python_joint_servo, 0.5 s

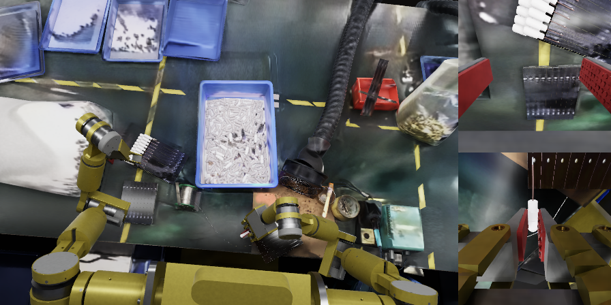R joints -73 100 -165 119 30 -117 -28, 202 -41 52, -17 26 -95, -85 -52 0, 10. L joints -122 -84 109 -116 -25 143 -33, 413 421 131, 1 0 -100, -2 -100 0, 83. Camera 79 30 1268, 34 1 -94, 8 -100 2
right.servo_j([-1.274, 1.752, -2.880, 2.079, 0.523, -2.036, -0.484])
right.gripper.move(0.010)
left.servo_j([-2.137, -1.472, 1.907, -2.030, -0.440, 2.494, -0.580])
left.gripper.move(0.083)

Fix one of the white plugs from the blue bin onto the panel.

right.servo_j([-1.345, 1.757, -2.861, 2.050, 0.446, -2.026, -0.568])
right.gripper.move(0.025)
